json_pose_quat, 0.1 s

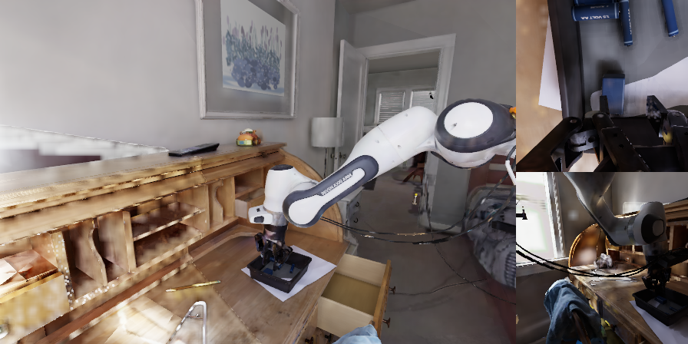R 727 149 53, 14 1 -99, -97 -22 -14, 42. Camera 165 670 537, 75 -63 -21, -64 -77 -1
{"arm": {"position": [0.727, 0.149, 0.053], "rotation": [0.049, -0.779, 0.623, -0.051], "gripper": 0.042}}

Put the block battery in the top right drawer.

{"arm": {"position": [0.741, 0.155, 0.024], "rotation": [0.067, -0.775, 0.626, -0.051], "gripper": 0.041}}
